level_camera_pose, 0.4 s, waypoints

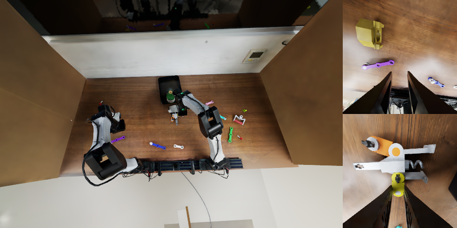R 70 878 344, 2 100 -6, -5 6 100, 22. L -345 798 202, 1 100 1, 95 -1 30, 31. Camera 910, -1 93 37, 100 1 0
R518720336502600494495506600022 L414700300501600501595499530031

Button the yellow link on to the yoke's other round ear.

R517720334500600494529506596000
